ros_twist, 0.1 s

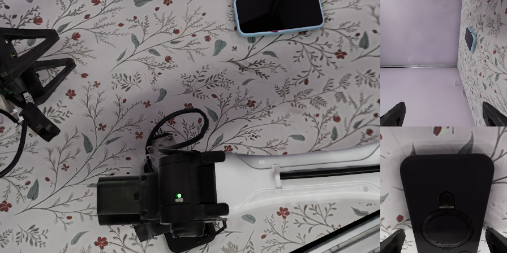R 191 66 19, 6 2 -100, -10 -99 -3, 94. L 446 135 135, 2 -100 0, 1 0 -100, 94. Camera 126 83 746, 23 -11 -97, -42 -91 1

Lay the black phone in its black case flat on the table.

right_twist: {linear: {x: 0.003, y: 0.006, z: -0.006}, angular: {x: 0.04, y: -0.02, z: 0.01}}
right_gripper: {position: 0.095}
left_twist: {linear: {x: 0.000, y: 0.000, z: 0.000}, angular: {x: 0.00, y: 0.00, z: 0.00}}
left_gripper: {position: 0.095}
